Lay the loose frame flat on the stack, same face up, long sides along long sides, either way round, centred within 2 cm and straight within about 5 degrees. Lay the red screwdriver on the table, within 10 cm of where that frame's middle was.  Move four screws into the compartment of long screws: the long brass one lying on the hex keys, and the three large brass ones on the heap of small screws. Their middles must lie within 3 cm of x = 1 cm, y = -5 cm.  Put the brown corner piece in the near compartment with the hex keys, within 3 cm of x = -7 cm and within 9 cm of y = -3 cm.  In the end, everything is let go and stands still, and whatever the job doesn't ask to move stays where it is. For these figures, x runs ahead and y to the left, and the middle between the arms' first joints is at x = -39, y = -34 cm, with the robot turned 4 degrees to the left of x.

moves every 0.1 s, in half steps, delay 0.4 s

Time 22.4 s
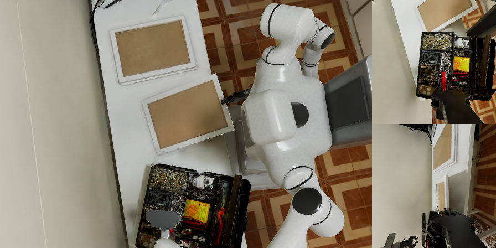C582 R533802314410532472530595510008e601725352 L485780194500600500600500491020e532683175

R473486558e497484528
R468486551
R468490554500500504493
R468490554
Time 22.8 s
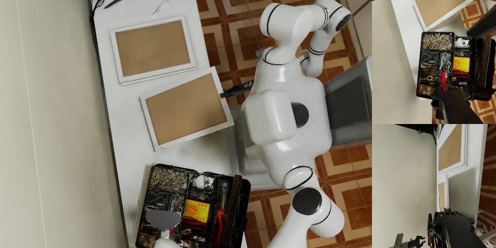C582 R531791320410532472531595509008e607715361 L485780194500600500600500491020e532683175

R466488555
R463490557499502503493
R466490555
R468490551
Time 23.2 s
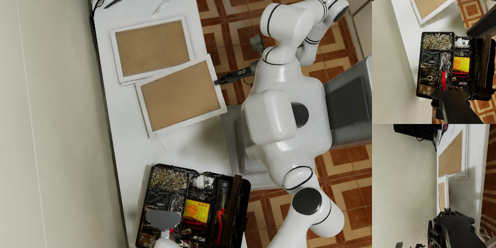C582 R525791332409532474531595509008e605713367 L485780194500600500600500491020e532683175

R464490559
R464490556502502503493
R467490552
R464490556
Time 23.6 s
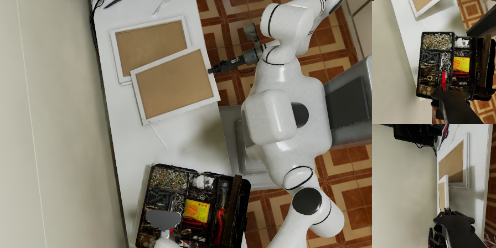C582 R519791343409533475532595508008e601712373 L485780194500600500600500491020e532683175

R465490558500502504493
R464488556502502506493
R464490556
R465486553
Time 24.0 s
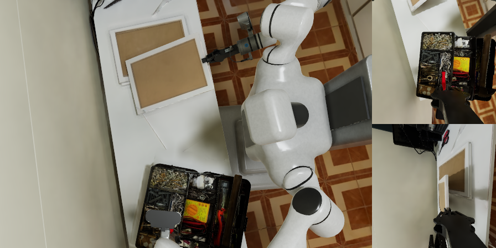C582 R513791354409533476532594508008e596711378 L485780194500600500600500491020e532683175

R465486553
R463488554500500504493
R465488553
R477486527
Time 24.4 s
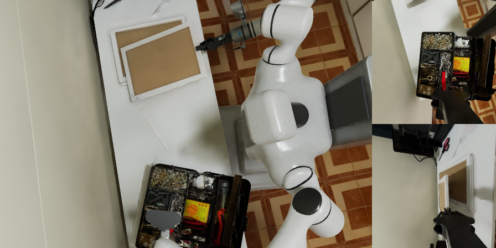C582 R507792366408533478532594507008e591712383 L485780194500600500600500491020e532683175

R481488522500500504493
R480488525
R480488525
R481486519
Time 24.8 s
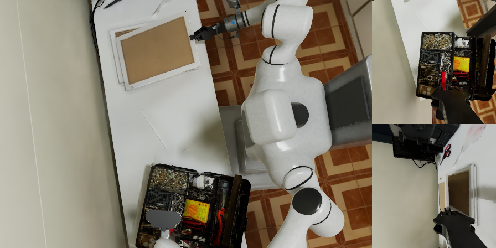C582 R502792377408533479532594508008e586712386 L485780194500600500600500491020e532683175

R484486515
R487486513
R486488511499500506493
R486488511
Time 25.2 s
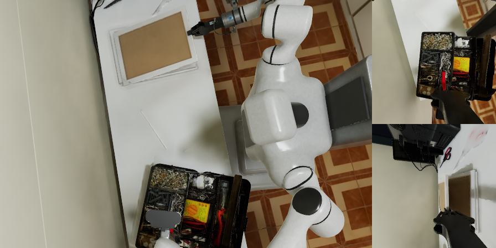C582 R500792381408533479532594507008e583713387 L485780194500600500600500491020e532683175

R486488509
R489486505
R491488501
R494488499
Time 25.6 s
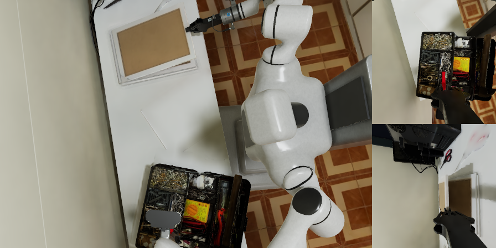C582 R498792385408533479532594507008e581714387 L485780194500600500600500491020e532683175

R494488499
R493488497
R493488497
R496492498
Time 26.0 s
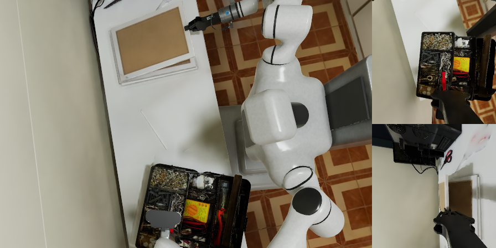C582 R497792386408533479532595507008e580714388 L485780194500600500600500491020e532683175

R499496498
R499498498
hold
hold
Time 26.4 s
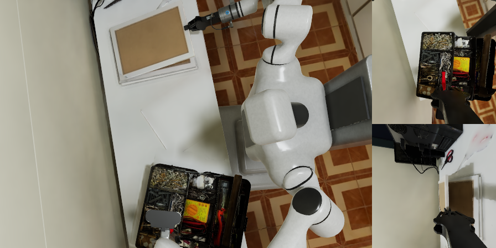C582 R497791386407531479531595507008e580714388 L485780194500600500600500491020e532683175

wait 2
R501516502
R501532502500502500493
R504542495501502494493
R506544491500500493493
R511548498501498487493
R516560499504498481493
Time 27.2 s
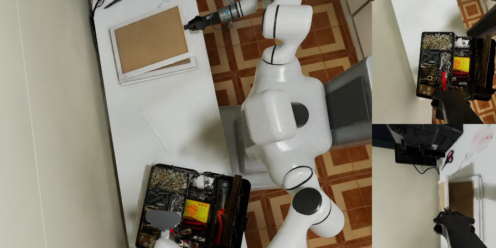C582 R497792387407531480530595507008e579716387 L485780194500600500600500491020e532683175

R519562500504500481492
R517558501504500481491
R513542499503498486490
R512536500504498488490
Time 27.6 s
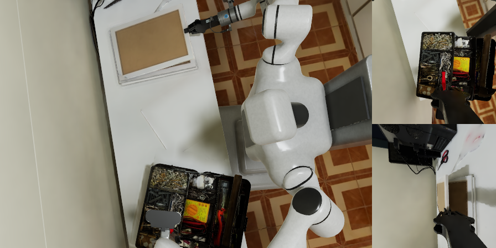C582 R497800386408535480534594507009e576721384 L485780194500600500600500491020e532683175

R512538500503498486490
R512538500503500486490
R509526499502500492490
R510524501502500492490
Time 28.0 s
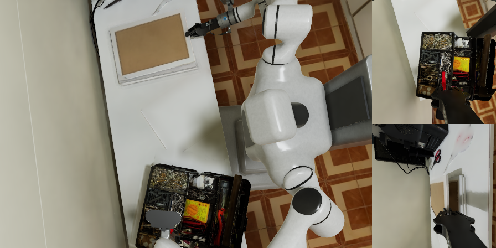C582 R499807387412543481542590509012e575721384 L485780194500600500600500491020e532683175

R510526501504498491490
R510528501504498491490
R510526501502498492490
R512528500502500489490
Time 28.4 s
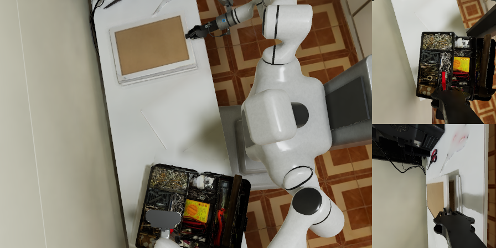C582 R499811386414547482546588510013e574722384 L485780194500600500600500491020e532683175

R512524500502500492490
R511516502
R511512502
R509510499
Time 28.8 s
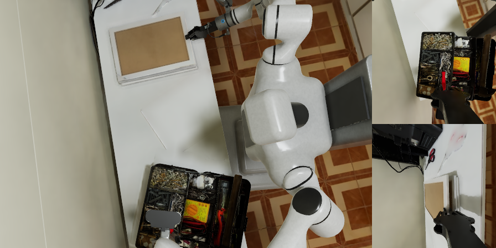C582 R499814386415550482549587511014e573722384 L485780194500600500600500491020e532683175

R510510501
R508510502
R508510502
R506508501
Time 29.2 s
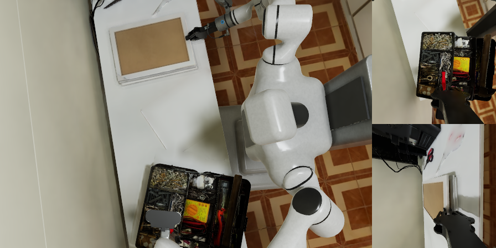C582 R499816386416551482550586511014e573722384 L485780194500600500600500491020e532683175

R506504501
R503502501
hold
hold
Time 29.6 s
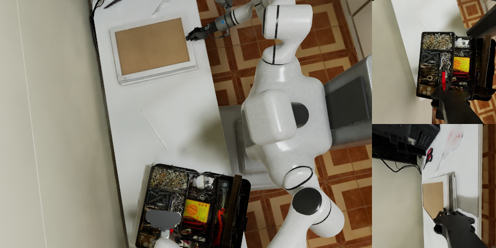C582 R500816386417552482551585511014e573722384 L485780194500600500600500491020e532683175

R500500500502500499514
R500500500500500500508
R498496501498500501506
R494496499
R492494495
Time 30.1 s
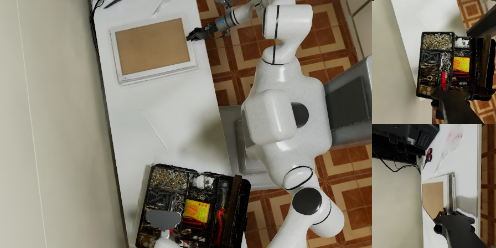C582 R501817386417553482552585511015e573722384 L485780194500600500600500491020e532683175

R495496496
R504498502
R514500508
R522502505
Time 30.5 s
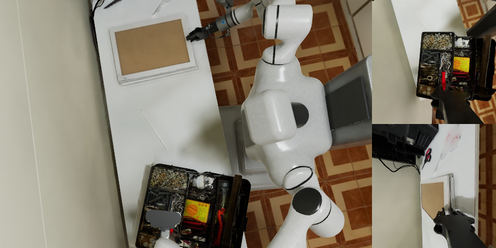C582 R501817387417554482552584511022e573722384 L485780194500600500600500491020e532683175

R527504502
R534504505
R537502505
R545480507501500497515
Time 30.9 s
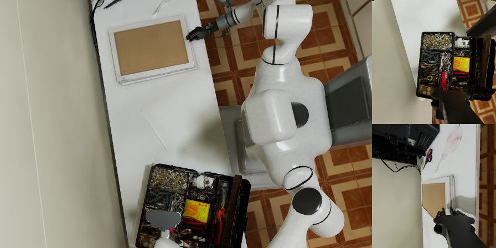C582 R502816387417552482551585511022e573723383 L485780194500600500600500491020e532683175

R550456508499500498515
R557442518502502499510
R555440519
R534466512
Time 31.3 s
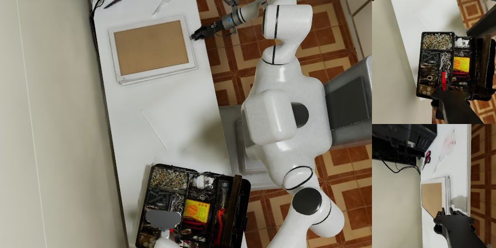C582 R507816388417552482551585511024e576722383 L485780194500600500600500491020e532683175

R516490511
R504500502
R504502502
hold
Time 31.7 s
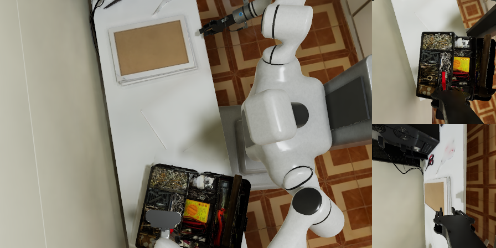C582 R516805389417552482551585511036e584711387 L485780194500600500600500491020e532683175

R504502502
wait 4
L500504504
L500508507
L501510509
L503510508
L501512509
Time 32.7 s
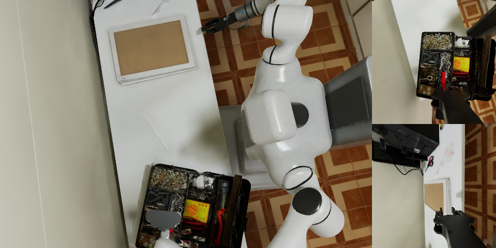C582 R518804390417553482552585512036e585710388 L485780194500600500600500491020e532683175

L502510506
L503510508
L501512509
L503510508
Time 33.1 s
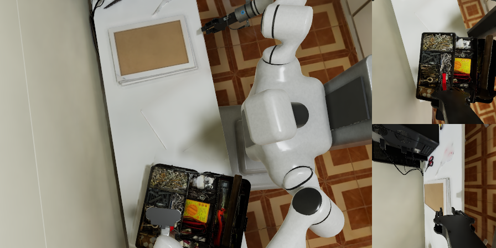C582 R518804390417553482552585512036e585710388 L485781196500600500600500491020e531684175

L503510508
L501512509
L503510508
L502510506
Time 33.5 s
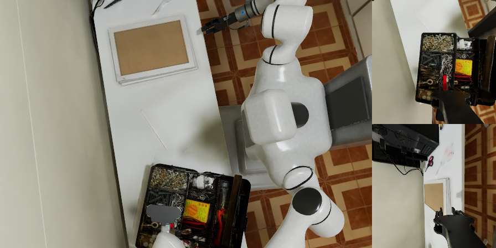C582 R518804390417553482552585512036e585710388 L485783197500600500600500491020e531685176

L500512504
L502512506500502500500
L501514502
L503514501
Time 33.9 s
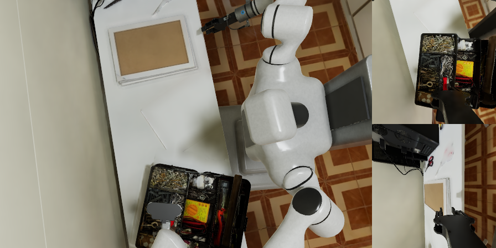C582 R518804390417553482552585512036e585710388 L485785199500600500600500491020e530686176

L502514499
L502512499
L500500500
hold
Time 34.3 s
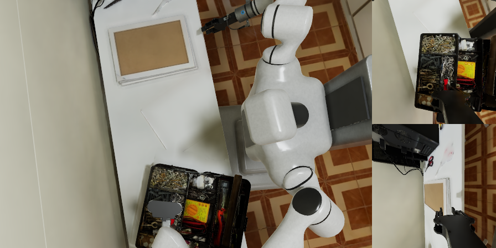C582 R518804390417553482552585512036e585710388 L485787200499600500600501490020e530687177

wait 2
L503496501
L505492504
L508496505
L509500506500498500500
L507508503
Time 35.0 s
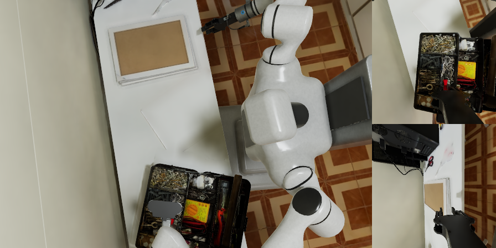C582 R518804390417553482552585512036e585710388 L485788200500600500600500490020e530688177

L504512500
L502510499
L502508499
L502508499
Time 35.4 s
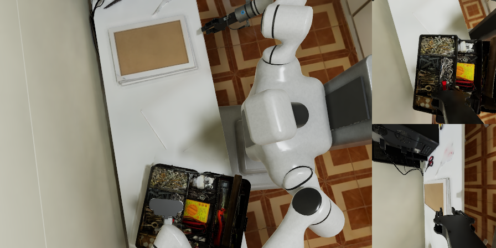C582 R518804390417553482552585512036e585710388 L486788201499600500600501491020e530687177

L502510499
L502510499
L502512499
L502512499
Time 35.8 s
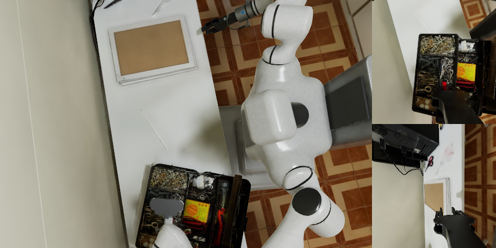C582 R518804390417553482552585512036e585710388 L486789201499600500600501491020e530688177

L502512499
L500500500
hold
hold
